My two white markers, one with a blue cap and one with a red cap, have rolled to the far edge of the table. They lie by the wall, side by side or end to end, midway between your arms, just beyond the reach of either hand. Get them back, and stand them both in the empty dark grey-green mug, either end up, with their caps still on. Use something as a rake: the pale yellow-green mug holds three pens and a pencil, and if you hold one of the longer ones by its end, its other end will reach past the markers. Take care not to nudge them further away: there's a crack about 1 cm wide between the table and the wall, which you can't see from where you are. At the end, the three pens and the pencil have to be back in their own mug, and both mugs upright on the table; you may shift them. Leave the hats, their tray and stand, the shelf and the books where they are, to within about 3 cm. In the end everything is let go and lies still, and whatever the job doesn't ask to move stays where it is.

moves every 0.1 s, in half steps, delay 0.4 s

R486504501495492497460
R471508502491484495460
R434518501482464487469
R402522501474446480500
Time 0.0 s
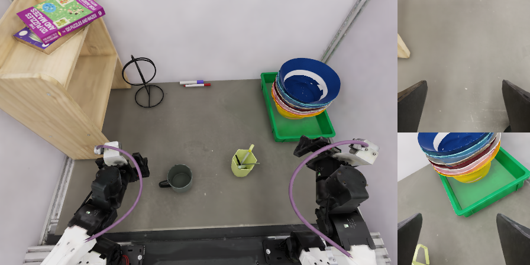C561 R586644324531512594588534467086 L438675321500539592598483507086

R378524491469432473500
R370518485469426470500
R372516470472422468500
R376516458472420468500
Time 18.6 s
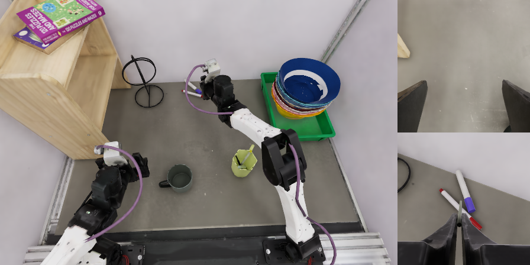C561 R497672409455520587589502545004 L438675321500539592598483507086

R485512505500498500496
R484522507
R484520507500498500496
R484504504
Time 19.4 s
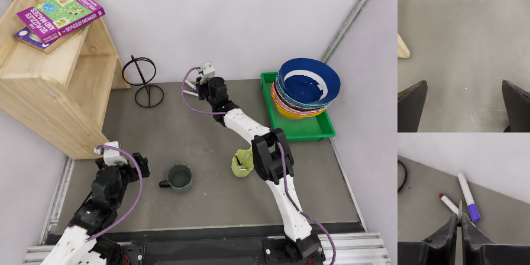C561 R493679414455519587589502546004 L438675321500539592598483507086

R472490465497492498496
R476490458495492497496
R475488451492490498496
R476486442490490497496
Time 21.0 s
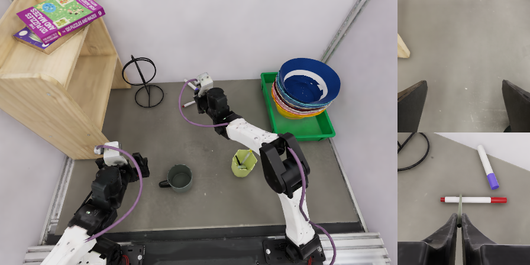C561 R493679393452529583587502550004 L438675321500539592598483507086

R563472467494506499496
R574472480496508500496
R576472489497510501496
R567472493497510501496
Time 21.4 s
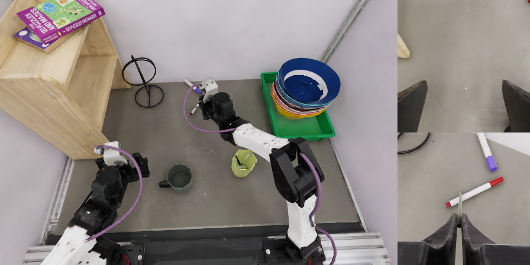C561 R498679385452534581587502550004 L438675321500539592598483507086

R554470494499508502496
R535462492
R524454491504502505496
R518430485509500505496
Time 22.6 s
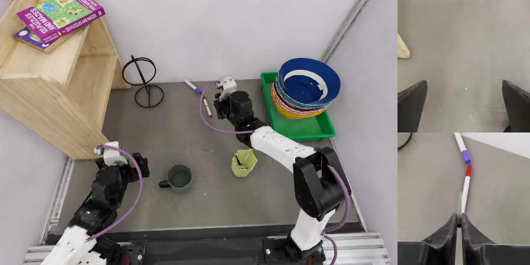C561 R512669382458531585590502543004 L438675321500539592598483507086

R457480570512496507496
R475466534510496506496
R485460517509496505496
R491466504505496503496
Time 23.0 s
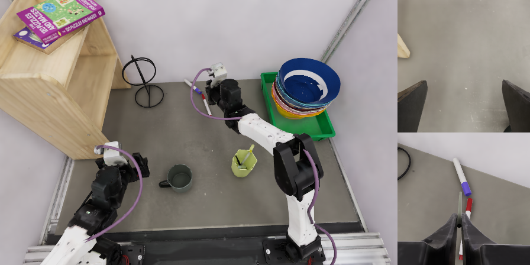C561 R503670401457524587590502543004 L438675321500539592598483507086

R492468502505496503496
R492470502
R492470502505496503496
R492472502
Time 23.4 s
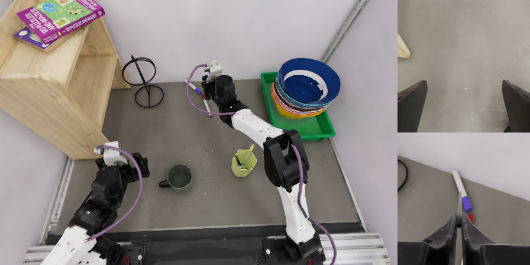C561 R500670407457520588590502543004 L438675321500539592598483507086

R493478500
R496488500
R498496496
hold
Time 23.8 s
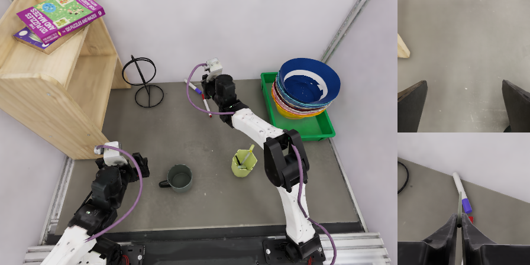C561 R499668407457519588590502543004 L438675321500539592598483507086

hold
hold
R503496499
hold
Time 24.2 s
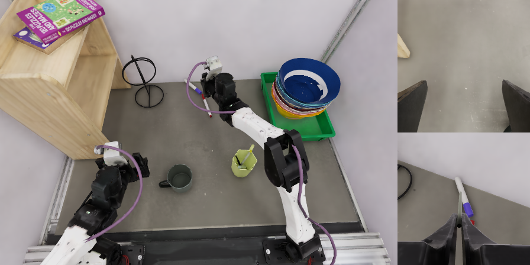C561 R499667408456518588589503545004 L438675321500539592598483507086

R499500513
R497502526
R489508554500504500496
R487528578
R489556575495504497496
R495576557490504494496
R507580532486504492496
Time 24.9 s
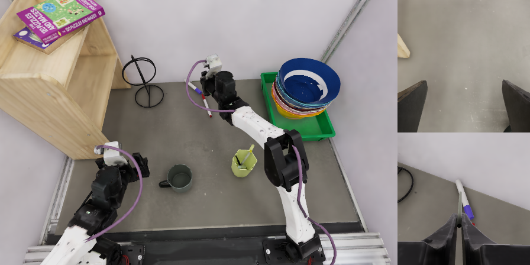C561 R498663409455516588589503545004 L438675321500539592598483507086

R513560521490504494496
R516554516491504495496
R517554519493504496496
R515566522493504496496
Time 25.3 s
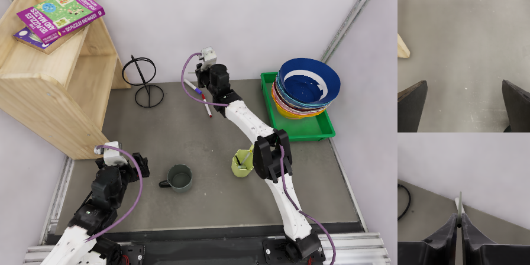C561 R493665419455513588589503545004 L438675321500539592598483507086

R514580524493504496496
R513578521493504496496
R512568519493504496496
R507546511495502497496
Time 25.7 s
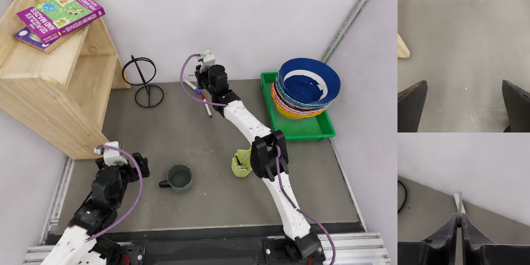C561 R493669420455516588589503545004 L438675321500539592598483507086

R506526506
R499520497
R491518492497500498496
R485518486497498498496
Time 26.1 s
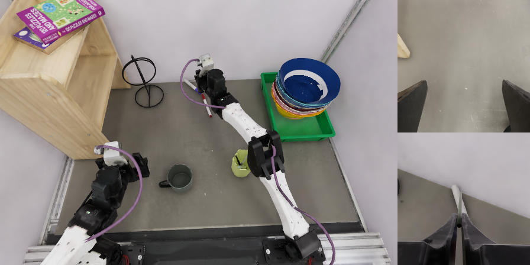C561 R493677422456519588589503545004 L438675321500539592598483507086

R482516483
R476516474495496497496
R470508469495494497496
R468490460497494498496
R469488454495494497496
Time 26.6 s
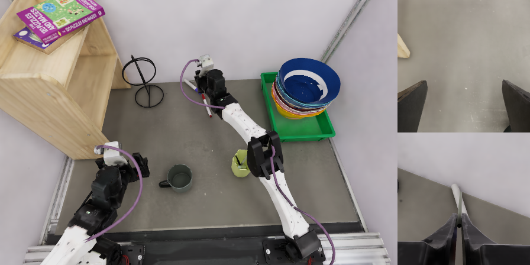C561 R493679422456520587589503545004 L438675321500539592598483507086

R473486447493494496496
R475484444493494496496
R484484440491494495496
R493482436490496494496
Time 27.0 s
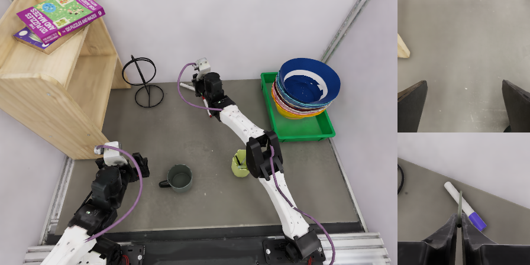C561 R489681419454523586588503547004 L438675321500539592598483507086

R503480435490496494496
R513480434490498494496
R521480440491500495496
R524480447493500496496
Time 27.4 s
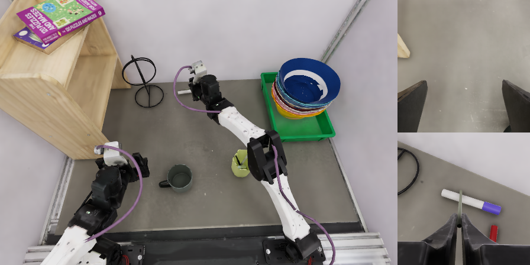C561 R486680411452528583587503550004 L438675321500539592598483507086

R520480461
R514482471
R509466480502502501496
R507454483505502503496
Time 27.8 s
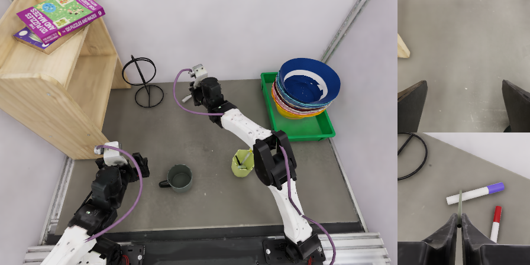C561 R488679402451534581586503551004 L438675321500539592598483507086

R512424475505502503496
R519400467505502503496
R536384442495502497496
R551382421484504491496
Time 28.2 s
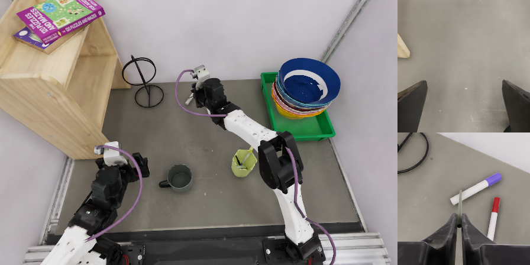C561 R490677399452535580586503551004 L438675321500539592598483507086

R571402393471504483496
R585424374460504477496
R592444361454504476496
R598454356452506475496
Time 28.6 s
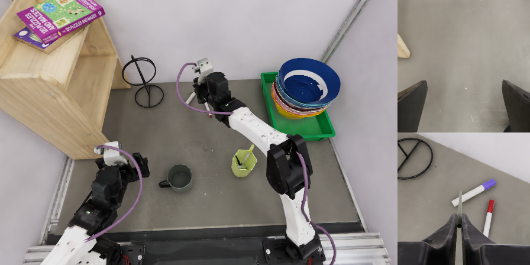C561 R493664395451534581586503551004 L438675321500539592598483507086

R601462350454506476496
R603466347454506476496
R605470343457508475496
R603470342458508476496
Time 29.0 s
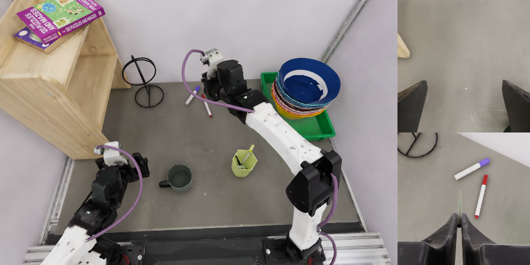C561 R503647378454548575586503551004 L438675321500539592598483507086

R607476340460508477496
R609478341460508477496
R605482343462510478496
R602484349465510477496
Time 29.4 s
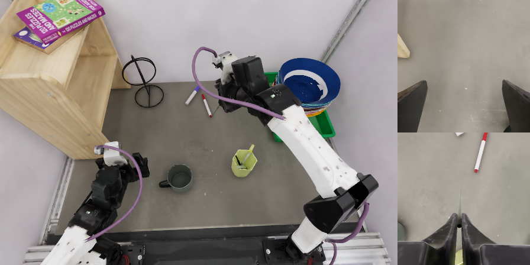C561 R515639356460565565586504550004 L438675321500539592598483507086

R587496377468510479496
R572502403473508482496
R549510443480508486496
R533514471485508489496
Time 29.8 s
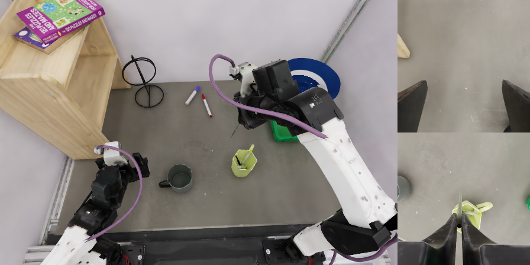C561 R528632334465576554587504550004 L438675321500539592598483507086

R523514488491508492496
R518510497495508493496
R516508500497508494496
R516508500497508494496
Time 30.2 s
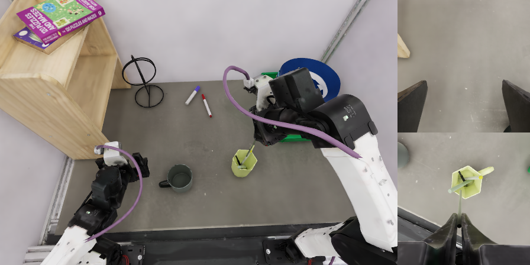C561 R536630320470583547587504549004 L438675321500539592598483507086

R513506501496508495496
R509506501498506496496
R506504501
R501502503
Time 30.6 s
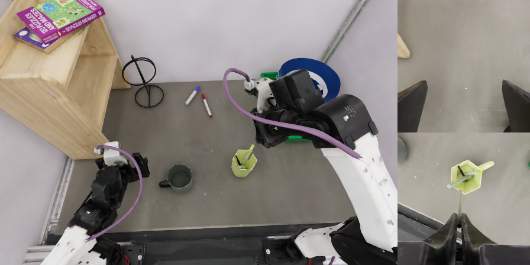C561 R537630319471584545588504548004 L438675321500539592598483507086

hold
hold
R496502502
R496502502
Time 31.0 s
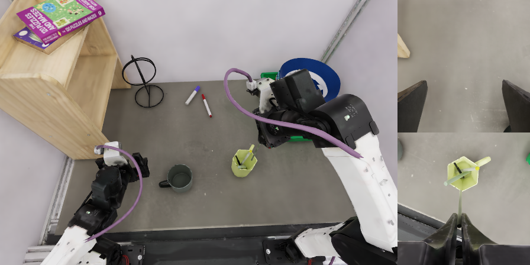C561 R539631319474585546589503545004 L438675321500539592598483507086

R496502502
hold
hold
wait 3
R493500512
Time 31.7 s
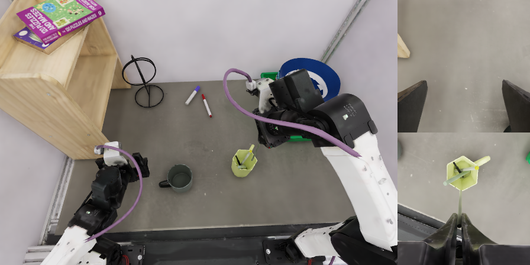C561 R539631319475586545589503545004 L438675321500539592598483507086

R488502525
R476510553503500502496
R467518573
R463530583506498506496
R461536586508498507496
R473556563510498506496
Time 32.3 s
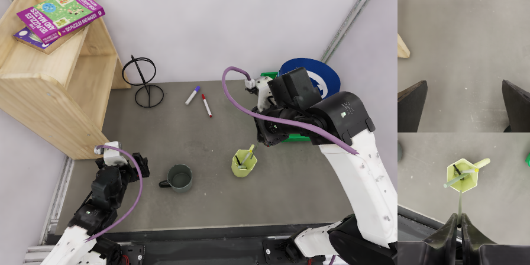C561 R538631321475586545589503545004 L438675321500539592598483507086

R479578544510496506496
R488602521507496504496
R493592512512496507496
R496576511517496510496
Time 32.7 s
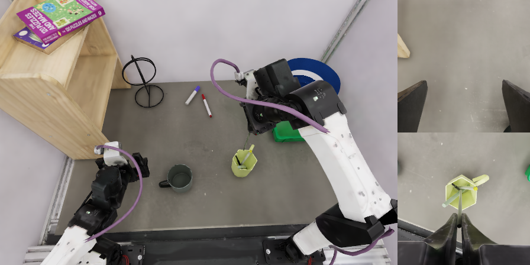C561 R533636332475585546590503544004 L438675321500539592598483507086

R496570511517496510496
R497562510514496508496
R496558507509496508496
R497536505508494507496
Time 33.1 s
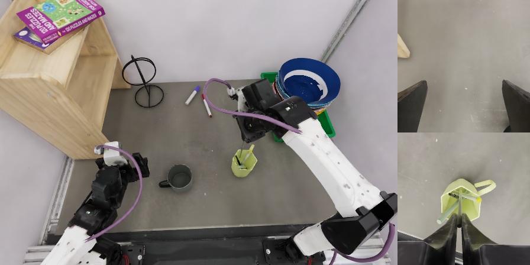C561 R533656333478588542590502543004 L438675321500539592598483507086

R499520502506494506496
R497502501506494506496 L506490513500502500460
R498496499506494506496 L513480526499504502460
R500496496504494505522 L530454559501512503469
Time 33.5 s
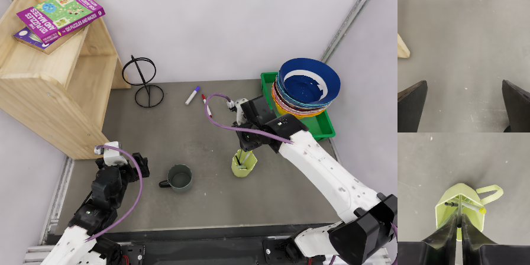C561 R533668332478588543590502543004 L438675321500539592598483507086

R501498494504494505522 L547424590502518504500
R502486492502494504519 L562412617505524503500
R502474492502494504500 L569412628506526506500
R500446496503496502500 L569424632507528504500
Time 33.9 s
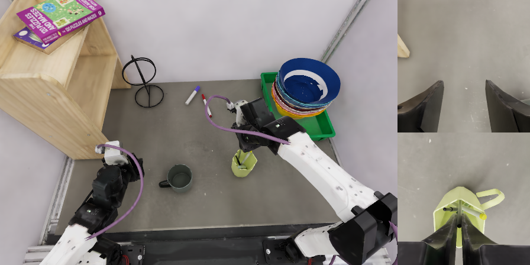C561 R533670333477587544590502543005 L439675323500541591598484507047

R498422499 L568436637508528507500
R487424527505498503519 L569454640506528506500
R477450547503500502519 L566464640508528507500
R464510581503502499513 L565478642508528507500
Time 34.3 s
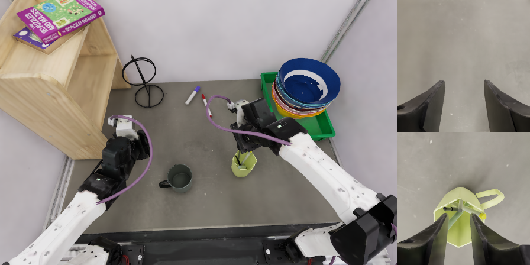C561 R533669333476586544590503543025 L448666340508543590599486498044

R455550606501506498500 L563488643509528505500
R447566627509508501500 L561504642509528505500
R441556646519510507500 L559516641509528505500
R442550656529514510500 L558532635509528505500
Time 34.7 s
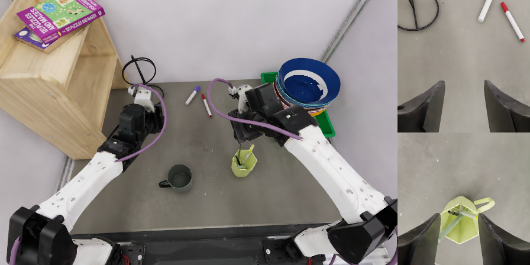C561 R530656339473582551590503544043 L460662361518543588598489485044

R442546660534516513500 L558542631510528506500
R443552661536516514500 L554558622510528506500
R446560661536518514500 L551568615510530506500
R450564654535518516500 L544576604511530504500
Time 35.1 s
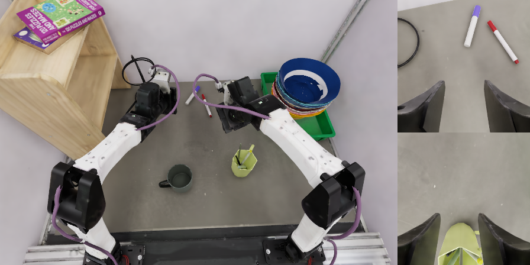C561 R522669355475583550591502542044 L471666383528543586596492473044

R455564645535518516500 L539578597512528503500
R466546619531516514500 L525562572511524502500
R474526596530514513500 L519540555511518502500
R485498565523510511500 L507506532511514502500
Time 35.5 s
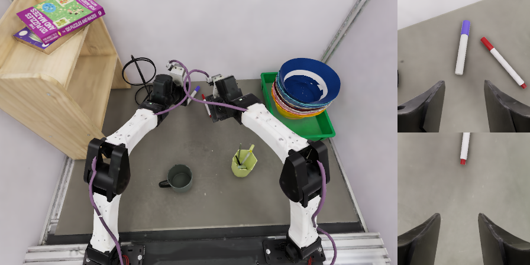C561 R513681375474576560593501538044 L481680401537543582592495461044

R492478546520508509500 L500478521510508499500
R496472535515506506500 L494470515510506499500
R498476527511506504500 L492472514508504498500
R500482523510506503500 L492472514508504498500
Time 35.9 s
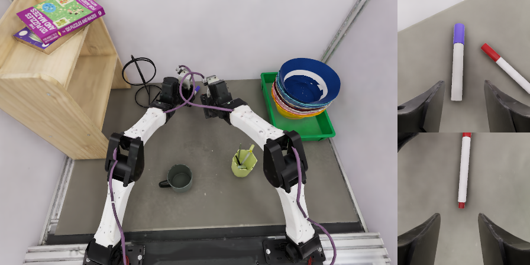C561 R508694389475569568594502534044 L486695411545543578588497452044

R502488520507506504500 L490472513508502498500
R503494515505504503500 L490476513505502499500
R503498511 L492486509
R501502505 L497488505
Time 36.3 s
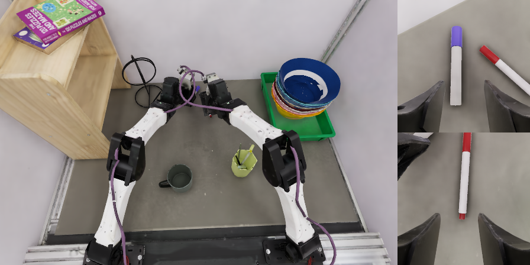C561 R507692392474565571594502533044 L487695412546543578586498450044

L501504498
L503514495
L503514495
L503514495
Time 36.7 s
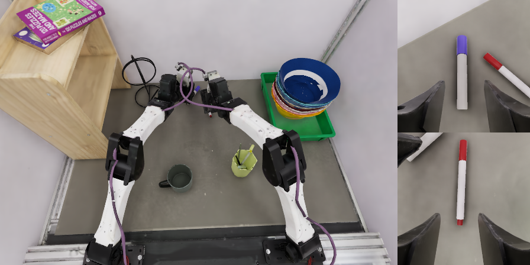C561 R508690395474563573595503531044 L485690414547539579586499449044

L503514495
L503514495
L503512495
L502512497
L502510497
L502508497
L501506498
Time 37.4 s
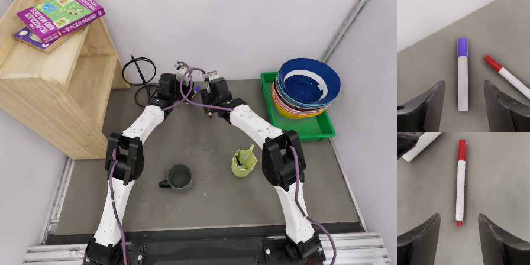C561 R508691395475563573595503531044 L485690414548539579586499449044

hold
hold
R497508501 L502510501
R498516503500502500500 L499518502497498501500
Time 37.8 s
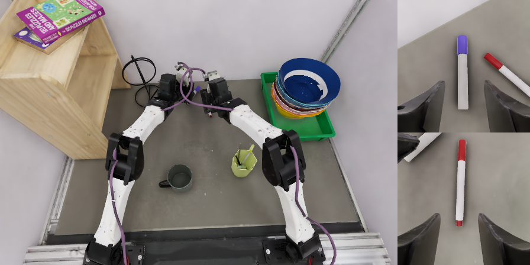C561 R508691395475563573595503531044 L485691414547540578586498449044

R497538510 L500538504494498503500
R496558514500506500500 L498554508492498507500
R497572517500506500500 L498556511493498505500
R500572516500508500500 L496546514495498504500
R501558514502506501500 L497528512
R500542512 L498510515
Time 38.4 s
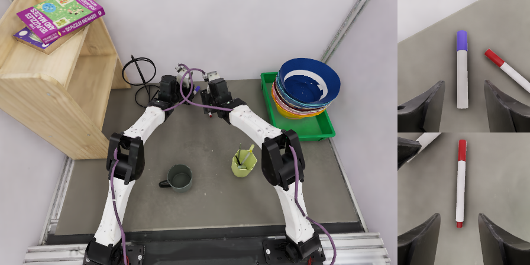C561 R507693395475563574595503530044 L485696414547542577586498449044

R500528507 L500498512506498501500
R502522504 L498500511506498501500
R504520500 L498500511
R505524496 L497502510
